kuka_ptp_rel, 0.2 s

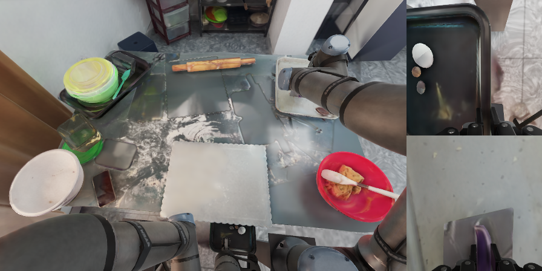R joints -86 -124 -91 -41 84 21, 725 -397 73, 24 -9 -97, -32 -95 1, 19. L joints -164 -104 -152 -12 100 16, 0 -45 -46, 17 0 -98, -98 0 -17, 12. Camera 70 4 773, 47 9 -88, 9 -99 -5

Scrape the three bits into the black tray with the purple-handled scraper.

R: PTP_REL {A1 0.04, A2 0.08, A3 -0.18, A4 0.18, A5 0.02, A6 0.00}
R: GRIP(0.1)
L: GRIP(0.1)
